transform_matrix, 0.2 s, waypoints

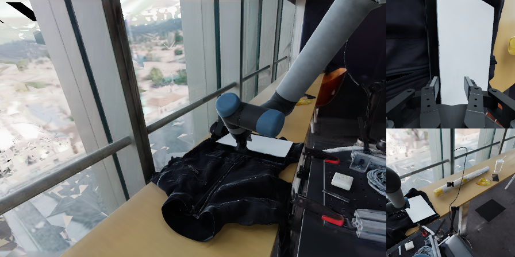R 578 -102 72, -1 -61 -79, 0 -79 61, 40. Camera 334 578 474, 55 -72 -41, -81 -57 -8
matrix: 1.000 -0.002 -0.010 0.578 -0.007 -0.789 -0.615 -0.102 -0.007 0.615 -0.789 0.072; gripper: 0.040

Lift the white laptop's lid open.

matrix: 1.000 -0.005 -0.005 0.580 -0.008 -0.725 -0.688 -0.104 0.000 0.688 -0.725 0.100
